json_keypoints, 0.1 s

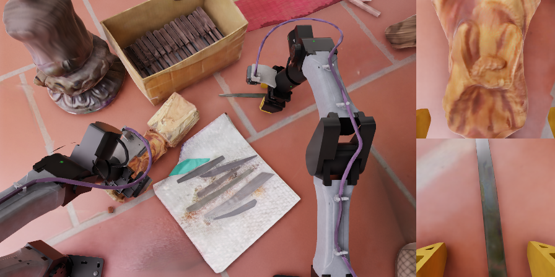R 511 -168 13, 1 43 -90, 100 -3 0, 63. L 254 169 44, 35 -25 -90, -57 -82 1, 93. Camera 49 -37 793, 37 2 -93, 9 -100 1
{"right": {"points": [509.4, -219.9, 121.2, 469.6, -166.7, 13.0, 552.3, -168.8, 13.2]}, "left": {"points": [212.3, 199.4, 151.9, 221.9, 122.7, 44.1, 286.8, 215.2, 43.3]}}

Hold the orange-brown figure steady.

{"right": {"points": [508.4, -220.1, 113.2, 468.4, -168.8, 4.4, 550.0, -170.9, 4.0]}, "left": {"points": [211.9, 199.0, 145.0, 223.4, 123.3, 36.7, 287.4, 216.4, 37.4]}}
